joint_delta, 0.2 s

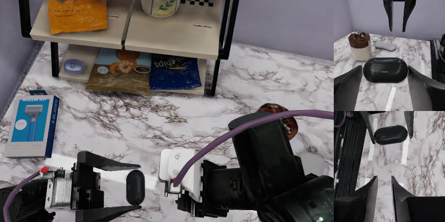R joints 37 90 98 -67 -44 -51, 217 -16 276, -14 78 -61, 98 17 0, 21. L joints -24 64 11 76 46 -16, 208 76 229, 30 -92 26, -95 -31 -1, 69. Camera 156 -5 777, 38 10 -92, 25 -97 0

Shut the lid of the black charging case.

R498501509457490477499 L572457467438487532459
